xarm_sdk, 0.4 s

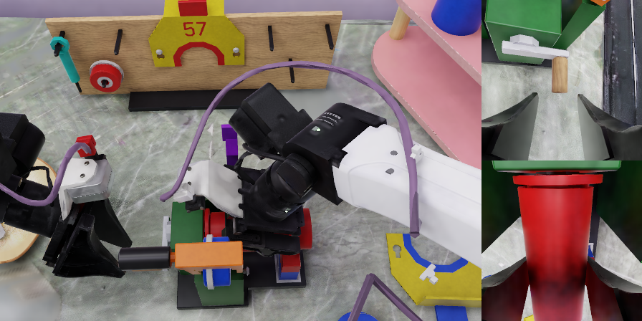R 250 -35 101, -2 42 -91, 100 4 0, 57. L 210 157 118, -14 -87 -47, -94 -3 33, 46. Camera 5 -10 706, 51 1 -86, 1 -100 -1
right.set_servo_cartesian([250.0, -34.8, 100.8, 179.9, -24.6, 92.5])
right.set_gripper_position(552)
left.set_servo_cartesian([209.9, 156.9, 117.9, 145.5, -54.9, -58.9])
left.set_gripper_position(445)

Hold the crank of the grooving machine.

right.set_servo_cartesian([252.5, -31.9, 105.1, 179.6, -24.8, 92.4])
right.set_gripper_position(435)
left.set_servo_cartesian([210.0, 156.7, 118.2, 145.4, -55.0, -58.8])
left.set_gripper_position(443)
